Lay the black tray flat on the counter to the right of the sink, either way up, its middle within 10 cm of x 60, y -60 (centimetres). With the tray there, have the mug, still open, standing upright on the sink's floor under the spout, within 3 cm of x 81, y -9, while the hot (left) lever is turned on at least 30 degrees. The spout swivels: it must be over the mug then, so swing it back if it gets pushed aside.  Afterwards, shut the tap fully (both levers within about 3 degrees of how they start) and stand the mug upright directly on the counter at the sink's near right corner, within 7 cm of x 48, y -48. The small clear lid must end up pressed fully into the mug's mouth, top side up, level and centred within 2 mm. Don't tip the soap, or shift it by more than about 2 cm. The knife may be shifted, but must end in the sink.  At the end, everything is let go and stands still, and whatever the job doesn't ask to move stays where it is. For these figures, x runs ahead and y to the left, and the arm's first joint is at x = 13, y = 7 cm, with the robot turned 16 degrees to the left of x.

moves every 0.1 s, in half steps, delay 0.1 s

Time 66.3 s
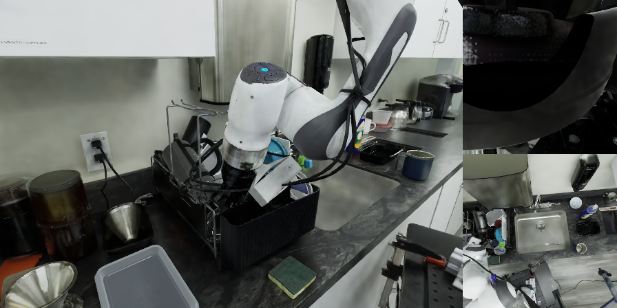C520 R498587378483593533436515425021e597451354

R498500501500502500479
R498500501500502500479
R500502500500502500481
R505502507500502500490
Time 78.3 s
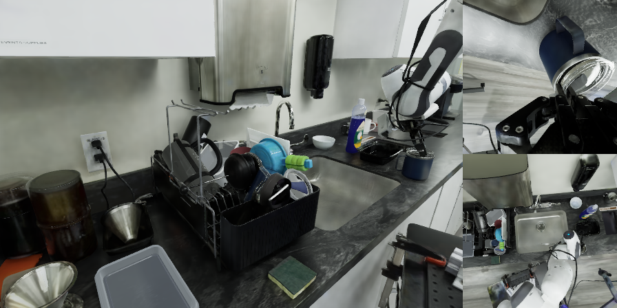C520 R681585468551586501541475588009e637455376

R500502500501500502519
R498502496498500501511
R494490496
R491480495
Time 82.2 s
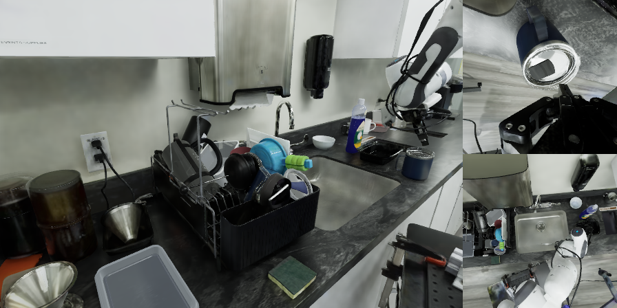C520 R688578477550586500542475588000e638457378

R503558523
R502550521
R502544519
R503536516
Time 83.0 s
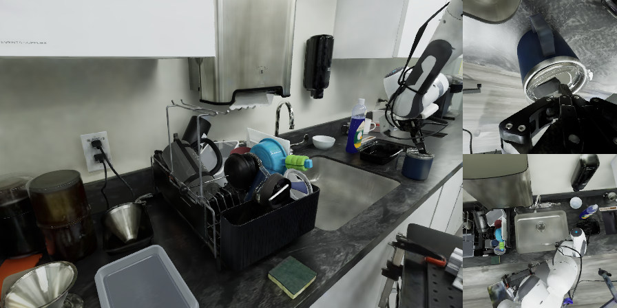C520 R688587478550587500541477588000e639461383

R500522515
R500522515
R500522515
R500502515
R502482514
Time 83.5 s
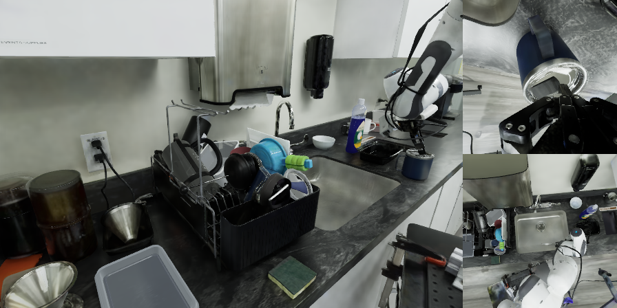C520 R688588478550587500542476588000e639462383

R500458511
R501436508
R493418499500498500527
R485406485497500499527
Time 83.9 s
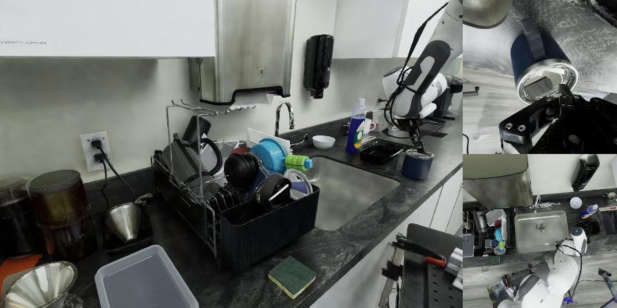C520 R688585481550587503541473587001e638461383

R474398470496500500540
R464398461494500501540
R461412456494498502540
R465426454493498503540
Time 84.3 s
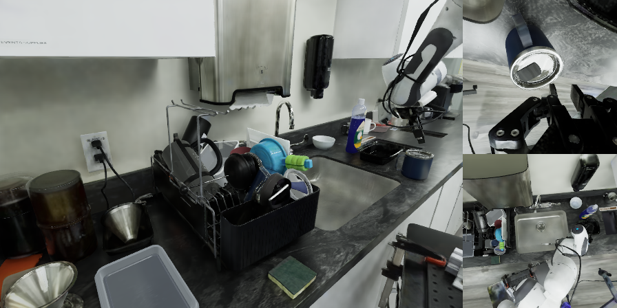C520 R686574482552585504541471586032e637457379

R474450455493498503534
R483466460491500504526
R489478464491500504517
R490482467493500503509
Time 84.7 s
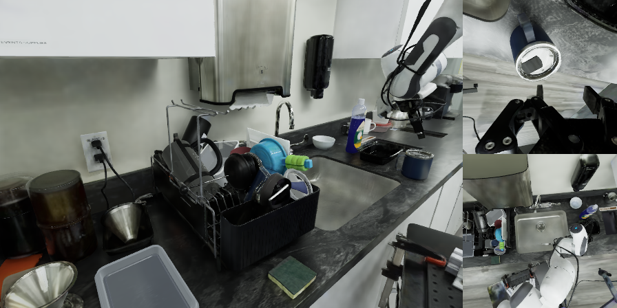C520 R684569481552585504541471586065e636454375

R491482469493498505500
R490480472493498505500
R492480475495498504500
R494482481
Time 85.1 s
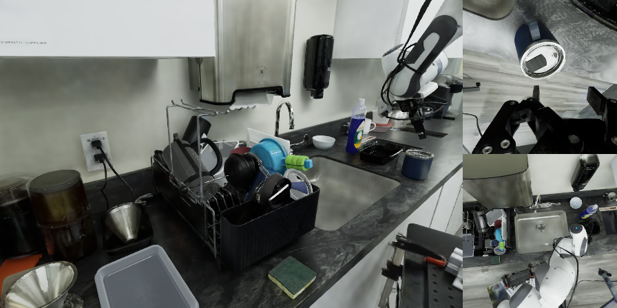C520 R683568479551586502541473587070e636453374

R497490488
R499498494
R502504499
R502506504
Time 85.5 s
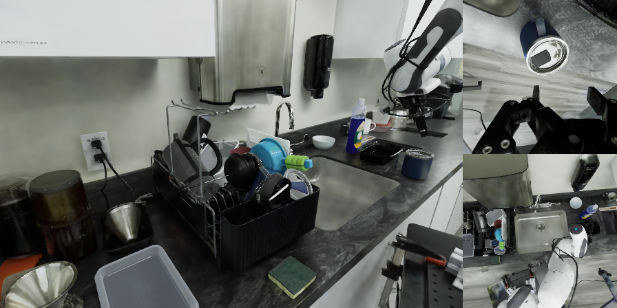C520 R682566476550587502541475588070e636451371

R502506506
R503504507
R503504507
R503504507
R501504508
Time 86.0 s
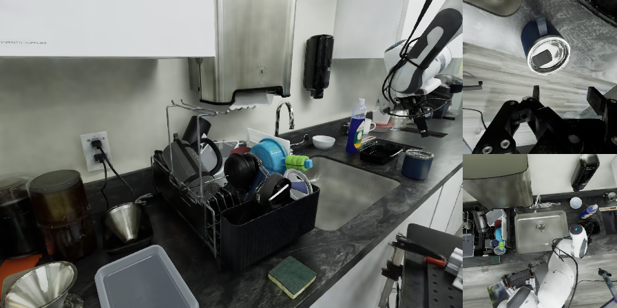C520 R682566476550587502541475588070e636451371

R501504508
R501502508
R501502508
R501502508
R501502506
R501502506
R502500504
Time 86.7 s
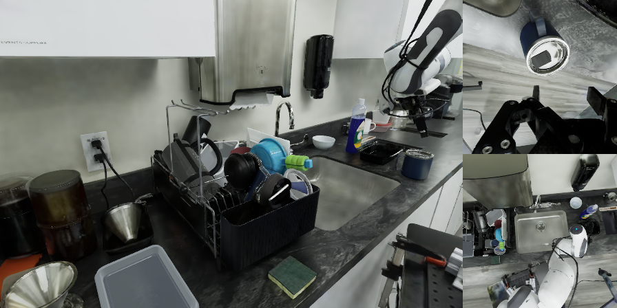C520 R683566476550587502541475588070e636451372

hold
hold
hold
hold
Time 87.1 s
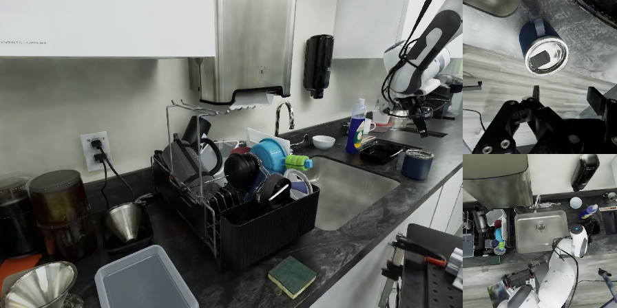C520 R683566477550587502541475588070e637452372

hold
hold
hold
hold
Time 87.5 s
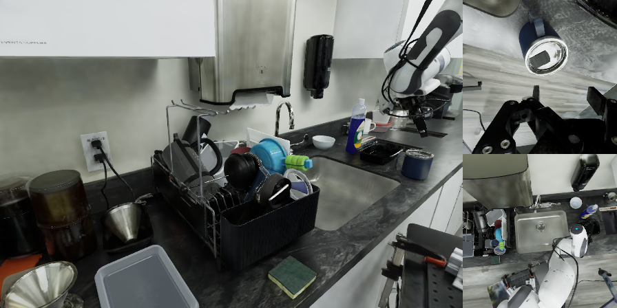C520 R683566477550587502541475588070e637452372

done
